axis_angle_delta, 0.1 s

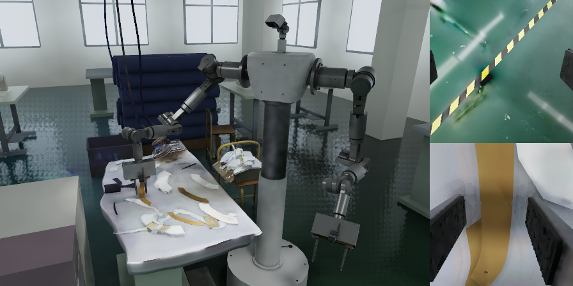R 473 -570 33, 0 0 -100, 81 -59 0, 44. L 538 419 25, 71 -1 -70, 0 -100 1, 94. Base. Head -50 50. Camera 1618 549 877, -81 -47 -34, -50 87 0

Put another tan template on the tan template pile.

right position: 0.1 -0.1 -0.2; rotation: -0.33 -0.43 -0.84 0.3
left rotation: 0.04 0.81 -0.58 0.1
base: 0.0 0.0 0.0
